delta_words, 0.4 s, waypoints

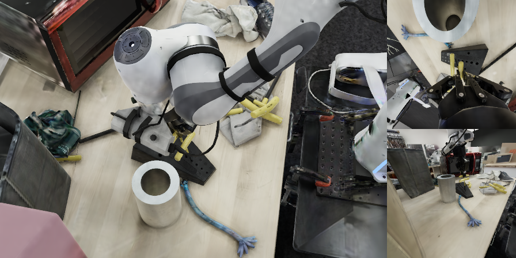R -41 893 520, 18 98 9, -85 11 51, 13. Camera 1026, 0 86 51, 100 1 0

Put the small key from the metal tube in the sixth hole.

R right 1 down 5 away 1 tipaway 1 close 13
